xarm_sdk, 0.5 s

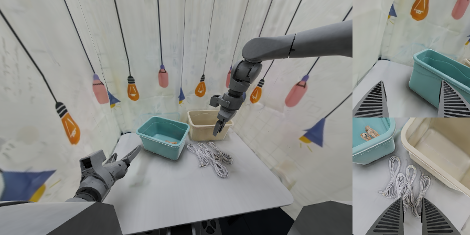R 333 -219 196, 10 5 -99, 66 -75 3, 41. L 213 265 172, 93 2 -37, 14 -94 30, 119. Base. Camera -120 26 591, 84 -1 -55, 0 -100 1
right.set_servo_cartesian([332.9, -219.5, 195.6, 178.3, -6.1, 41.2])
right.set_gripper_position(291)
left.set_servo_cartesian([213.4, 264.7, 172.4, 141.3, -61.6, 43.4])
left.set_gripper_position(843)
base.move(0.0, 0.0, 0.0)

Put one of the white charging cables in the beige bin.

right.set_servo_cartesian([337.2, -270.2, 101.5, 178.2, -8.4, 28.1])
right.set_gripper_position(338)
left.set_servo_cartesian([213.5, 264.7, 172.2, 141.3, -61.6, 43.4])
base.move(0.0, -0.1, 0.0)
